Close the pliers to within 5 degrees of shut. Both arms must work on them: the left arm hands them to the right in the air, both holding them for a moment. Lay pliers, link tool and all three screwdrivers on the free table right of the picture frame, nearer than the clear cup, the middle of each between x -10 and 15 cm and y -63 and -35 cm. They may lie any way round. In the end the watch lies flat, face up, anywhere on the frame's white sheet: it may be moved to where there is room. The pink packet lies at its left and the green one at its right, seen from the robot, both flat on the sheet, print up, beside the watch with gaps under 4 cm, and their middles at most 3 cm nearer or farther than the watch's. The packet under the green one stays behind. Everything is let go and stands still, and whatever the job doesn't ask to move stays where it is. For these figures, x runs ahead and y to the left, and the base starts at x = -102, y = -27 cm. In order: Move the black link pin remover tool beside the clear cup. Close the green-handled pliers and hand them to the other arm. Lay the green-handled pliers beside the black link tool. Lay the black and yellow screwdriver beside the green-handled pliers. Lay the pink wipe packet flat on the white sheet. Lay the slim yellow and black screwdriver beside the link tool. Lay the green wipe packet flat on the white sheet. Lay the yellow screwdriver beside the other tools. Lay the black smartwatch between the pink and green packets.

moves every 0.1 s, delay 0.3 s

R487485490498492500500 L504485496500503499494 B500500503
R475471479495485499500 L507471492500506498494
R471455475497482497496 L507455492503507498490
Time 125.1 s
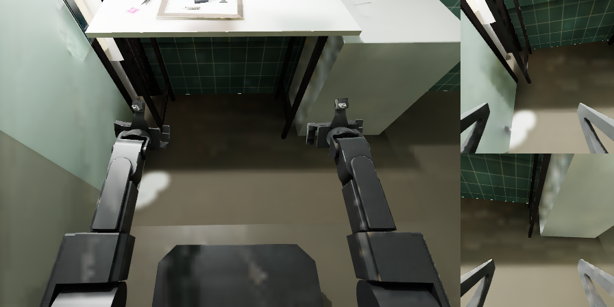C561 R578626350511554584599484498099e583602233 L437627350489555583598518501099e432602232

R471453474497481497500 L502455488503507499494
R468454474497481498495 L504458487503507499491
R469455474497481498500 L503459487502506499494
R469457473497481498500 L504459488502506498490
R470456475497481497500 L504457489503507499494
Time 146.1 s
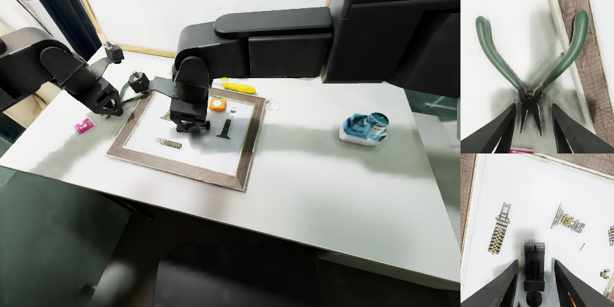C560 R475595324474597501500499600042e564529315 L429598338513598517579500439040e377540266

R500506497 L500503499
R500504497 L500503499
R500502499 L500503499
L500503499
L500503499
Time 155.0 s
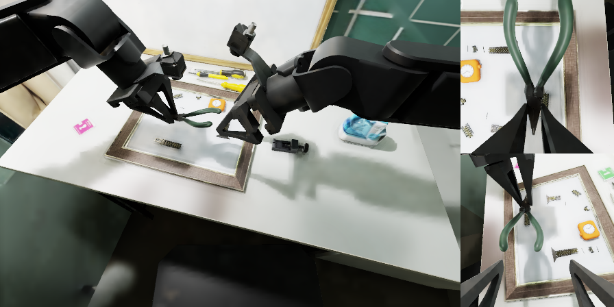C560 R498573310428568516538519590078e610538296 L473580315544589486470500405015e388533284

R491499503
R489498503
R490499503
R491500502
R491501502
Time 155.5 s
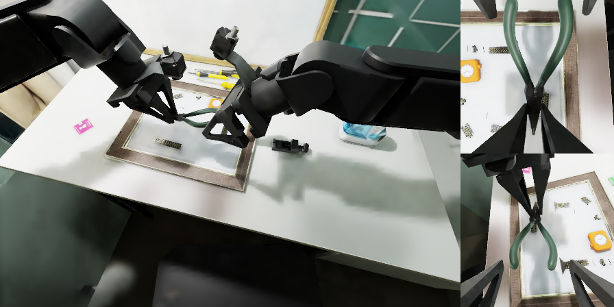C560 R493573309427566514536520591078e605541299 L473580315544589486470500405015e388533284

R493500501
R496499500
R497498500
R497498499
R497498499
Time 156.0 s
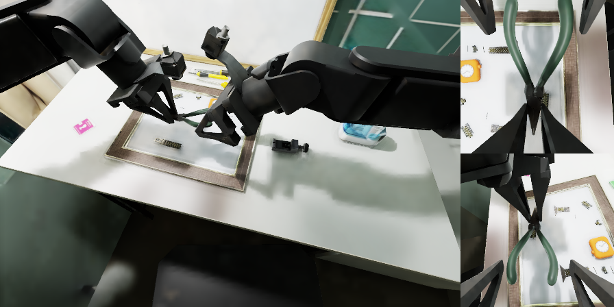C560 R490574310426566515536519591078e602542300 L473580315544589486470500405015e388533284

R497498499
R498498499
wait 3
R500500499500500500460
R500500499500500500460
R500500499500500500460
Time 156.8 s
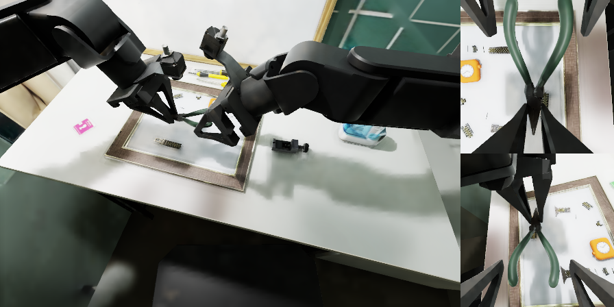C560 R489573310426566515536519591078e602542301 L473580315544589486470500405015e388533284

R500500500500500500460
R500500500500500500460
R500500500500500500460
hold
hold
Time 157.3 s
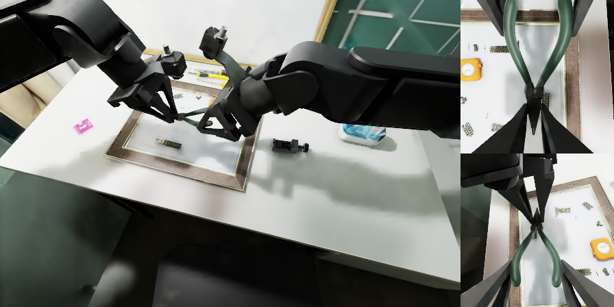C560 R489573310426566515536519591055e602542301 L473580316544589487471500404015e388533284

hold
hold
L500500500500501500526
L500500500500500500526
L500501501500499500521
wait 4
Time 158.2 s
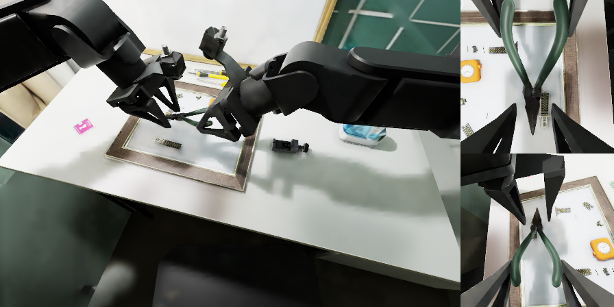C560 R489573310426566515536519591055e602542300 L472580315544589486469500405039e388533284

R512502492502500501490 L494492502
R524504484503500502490 L488484504
R534506476502499501490 L480483507499494501506
R534507473502498501490 L471492509499488504506
R531504473503497502490 L467502506498486505506
R532505472502498502490 L469506504498487505500
R532506472502498501490e534501464 L470507502498487505500
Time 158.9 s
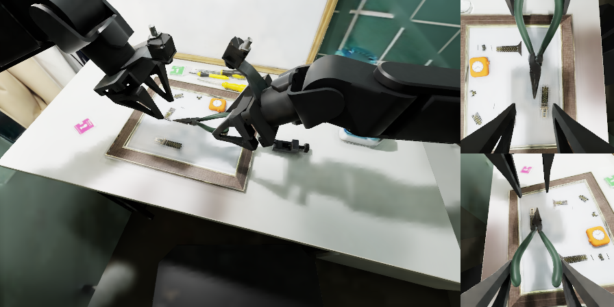C560 R497575306425563518536516592055e610543294 L469574317544589489473501404042e386529283

R532506472502498501490e533500462 L471509501497487505500e487488482
R531504473502499503490 L470510500497487505505e488488482
R532499478504499503490 L469509501498487506505
R531501476503499502490 L470508502498487505505
R531503476503499501490 L470509501498487505500
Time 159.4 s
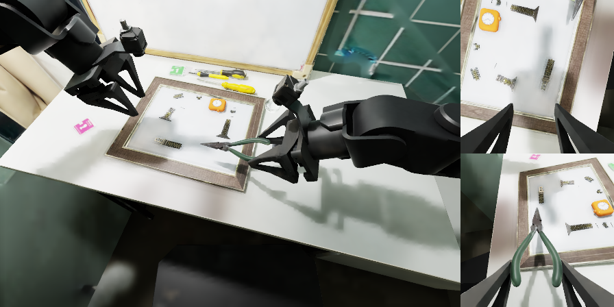C560 R512579295422560519533513594055e626542279 L455576320540592496497497400047e379525274

R531504474502499501490 L469510502498487505500
R531505474501499501490 L468511501497487505500
R531505473501499501490 L468512501497486505505
R531505474502499501490 L467514502497485505505
R531506474501500501490 L466515501496486505505
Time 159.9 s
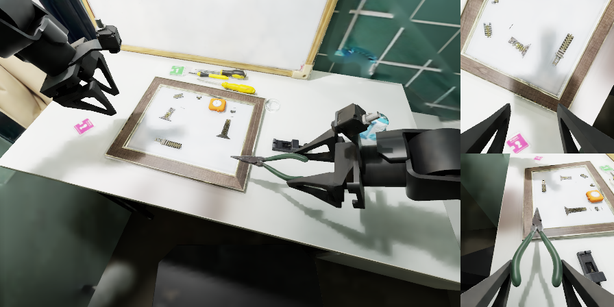C560 R527579287419555522531507595055e639534260 L442577323533594504519497402052e375522266

R531506475500500501490 L465517501495487505500
R530509476501500501490 L465518501496487505500
R531513480501501500490 L465518501496486505500
R522513487 L475516497496491503500
R516518494500501499490 L479517497496491503505
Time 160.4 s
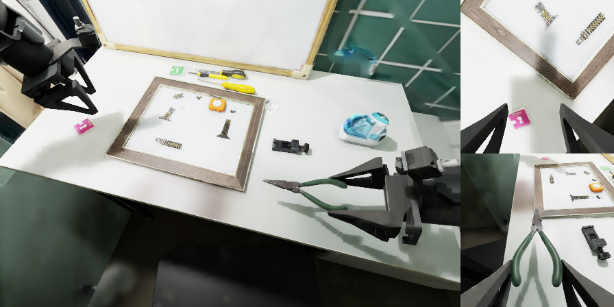C560 R541581275416549523528503596055e646522243 L430579326526596509539498408058e372521261

R510520495502500501490 L479518498496489504505e499497497
R511525493500501500490 L478519497496489504500e499496496
R508516496 L482512497497493503500
R504513498 L486506501499493503500
R501512499 L487508502499491503500
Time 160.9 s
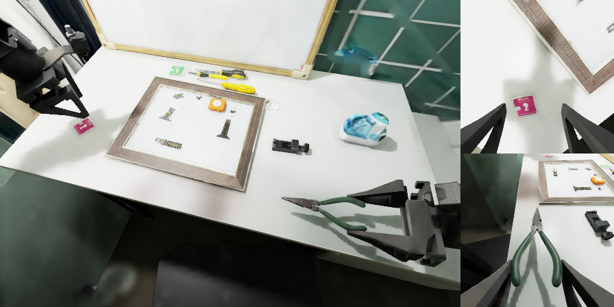C560 R548587270415547524527500596055e647517237 L421584326520598509553497416062e371520258

R501514499500499500490 L488510499498492503500
R501512498 L490511496498494503500
R501510499 L492513495498494503500
R500509498 L495514494497494502500
R500509499 L497516491496496502500
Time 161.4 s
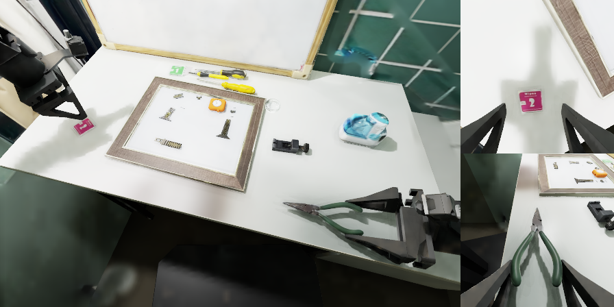C560 R550592270415547525527498596055e646520238 L418586328515598512563499423062e371520258

R500508498 L498516491496497502500
R501506499 L499514492497499501500
R501505498 L501512492
R500504498499500501518 L500511492497501501500
R500503498499500501518 L500511492497501501500
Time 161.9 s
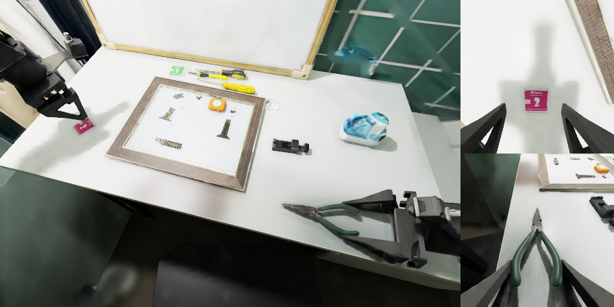C560 R550595270415547525527498596055e646522240 L416588329512599513570501429062e371520258

R500503499499500500516 L500510493497500500500
R501503499 L500510492497500500500
R500503499 L500508494
R500502499 L500504497
L500502499
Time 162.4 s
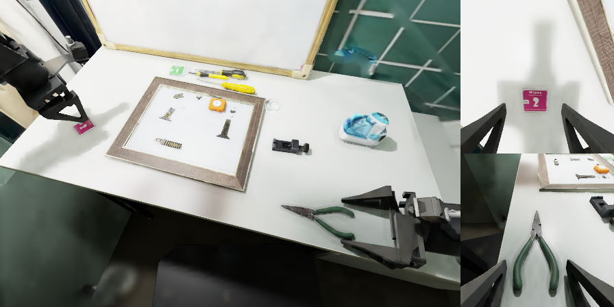C560 R550595270415546525527499596071e646522240 L416590328511599511570500428062e371520258

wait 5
R501495500
R501491500
R500486501
R500482502
R498471502
R497462506503500501500
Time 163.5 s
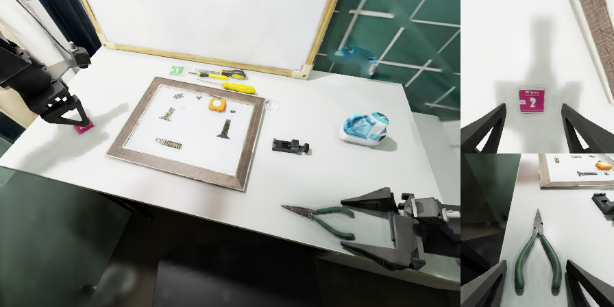C560 R550596269415547524528501596071e646522240 L416591327511599510570499428062e371521258

R492464517505500498495
R486471526506499495495
R481477533507498497495
R477481534507497499500
R479487534506498497500
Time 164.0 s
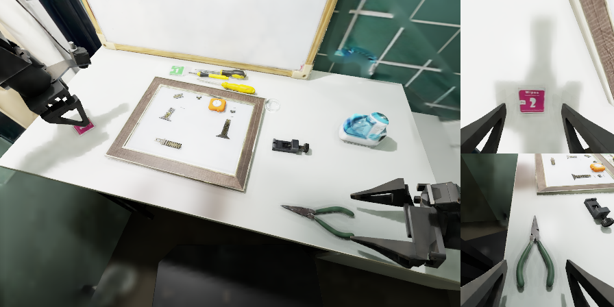C560 R551588272419553525530502595068e646517237 L416591327511599510570499428062e371521258

R482489537506499496500
R484491540506500496495
R486492542506500495495
R486491541505500495495
R485490542506501496500e488519527
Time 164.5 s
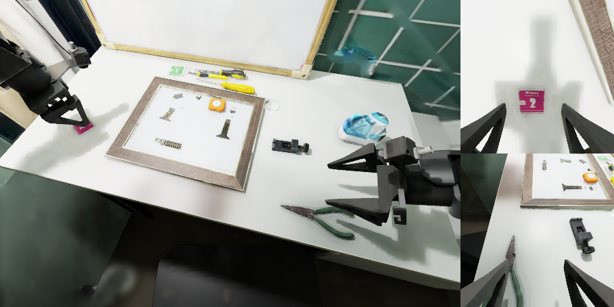C560 R542585285422558524527496596064e644525247 L416591327511599510570499428062e371521258

R485491541506501496500e487518527
R484492540505501496500
R485495538504500495495
R484490541505501495495
R485490541505501495495
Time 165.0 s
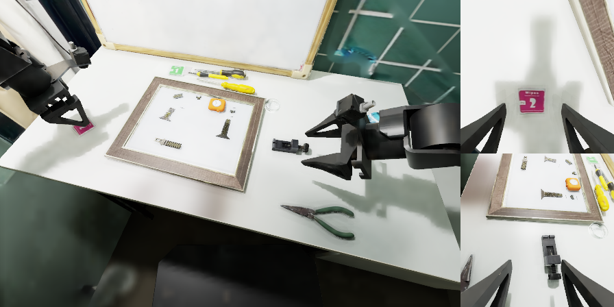C560 R535585302429565527526489596058e638533261 L416591327511599510570499428062e371521258

R484489540505500496500
R485490541504501496500
R485491540504501495500
R484491539504501495500e478505526
R484491539504501495500e477504525
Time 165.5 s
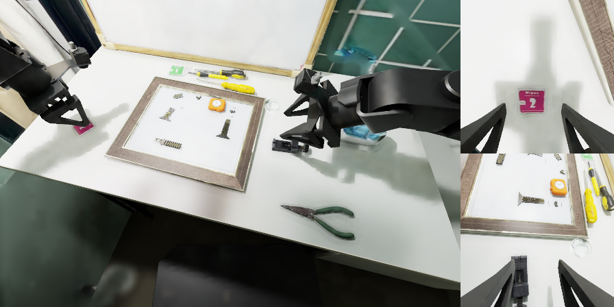C560 R527586317436571529525483596051e629538276 L416591327511599510570499428062e371521258

R484490540505501496493
R485490541505501495493
R485489541505501495494
R485491540504501494500
R486493538504501494500
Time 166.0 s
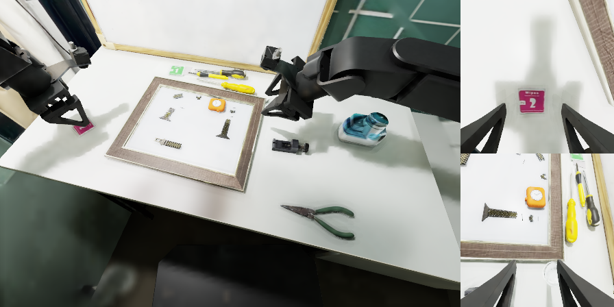C560 R519586333443576531523478595046e618540289 L416591327511599510570499428062e371521258

R486494538504501494500
R487495537503501494500
R488495536503501495500
R493494527503501497500e482497511
R496496523503501497494e486498508
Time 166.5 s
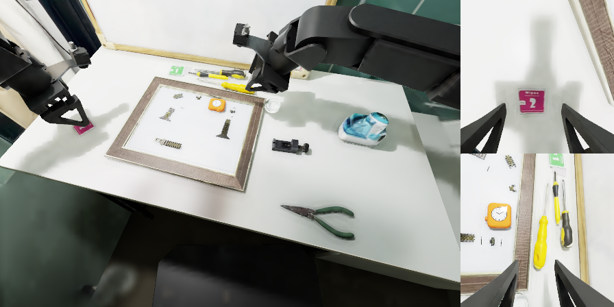C560 R511585349450580534520472594042e605538300 L416591327511599510570499428062e371521258

R496496520502501497494
R494495520502501498500
R495493517503501498500
R498491515503501498500
R499494511503500498500
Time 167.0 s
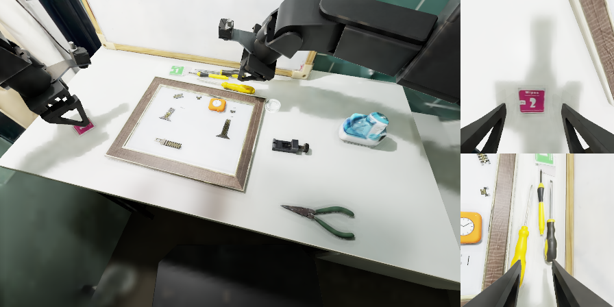C560 R507588358456583535519470594036e596537305 L416591327511599510570499428062e371521258

R499497509503500498500
R500499508502500498500
R499499508502500498500
R500499508502500498500
R499496506
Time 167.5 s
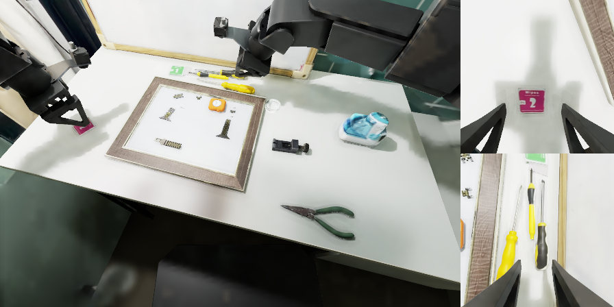C560 R506589363459583537519468593036e592536307 L416591327511599510570499428062e371521258

R500494504
R500493503
R500493503
R500493503
R500493503
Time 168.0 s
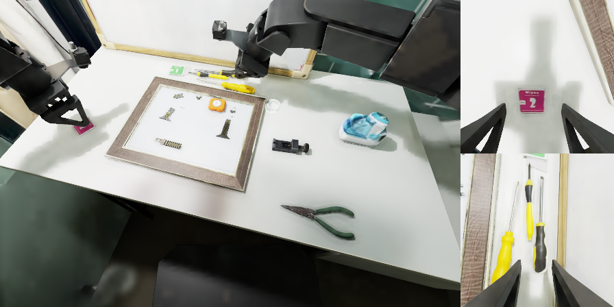C560 R506590364461584538519467593036e591536308 L416591327511599510570499428062e371521258

R500493503
R499495502
R500498501
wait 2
R498504502500501500500 L498504500
R497508503500502499500 L496508499500500501500
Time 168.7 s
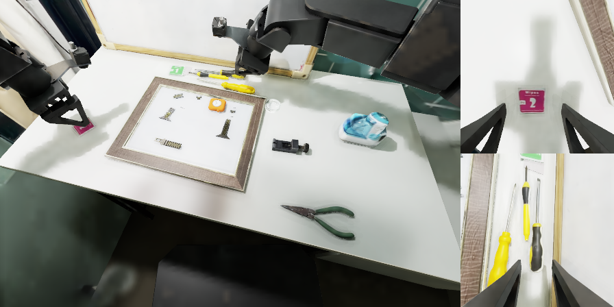C560 R506589365461584539518466592036e591536308 L416591327511599510570499428062e371521258

R496512503 L494512499
R496515503499502500500 L493512500
R500512502 L493508501
R501514500 L495507501
R501516499 L497508501
R502518499 L497509501
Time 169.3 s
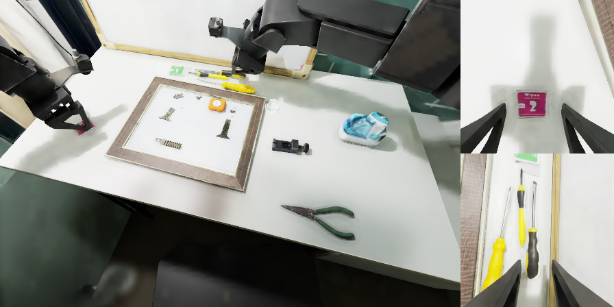C560 R504589367462583541519464591036e589536309 L415595326511599510570500428062e371521258

R501518499 L497509501
R501517499 L498508503
R501517499 L499509502
R501515498 L500506502
R501512497 L500503502
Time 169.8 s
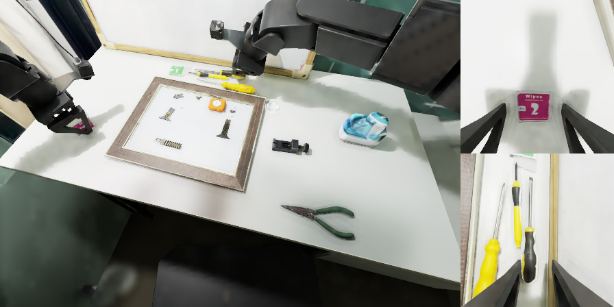C560 R504592369462582542520463591036e588537309 L414598326511599510570500429062e371522258

R500510496 L500503502
R500510496 L500503502
R500510496 L500503502
R500510496 L500503502
R500508497 L500503502
R500504498 L500503502
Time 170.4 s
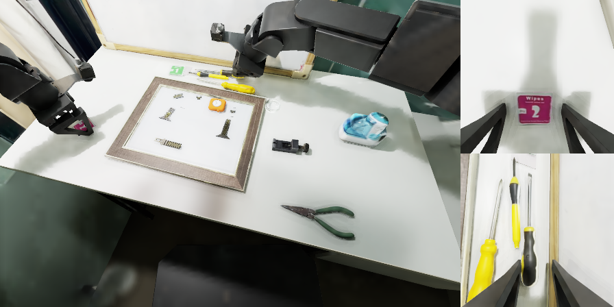C560 R505594369462583542521464591036e587537309 L414599326511599510570500429062e371523259

L500503502
L500503502
L500503502
L500503502
L500503502
L500503502
L500503502
L500503501
L499502500
R499500500500500500464 L500502500500499501465
R499500500500500500464 L500502500500499501465
R500500500500500500478 L500502499499500501478
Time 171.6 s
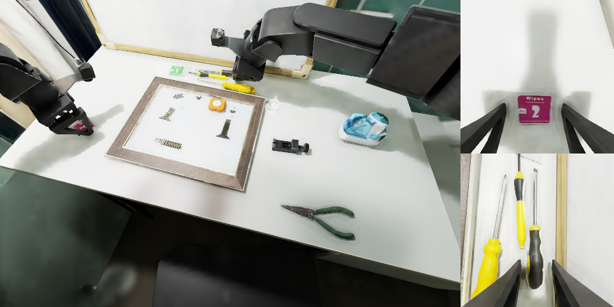C560 R505596368462583540521465591036e587539309 L414599326511599510570500429062e371523259

R500500500500500500479 L500502499499501501492
R500500500500500500479 L500502500500501500492
R500500500500500500479 L500502500500500500492
L499502500
L499502500
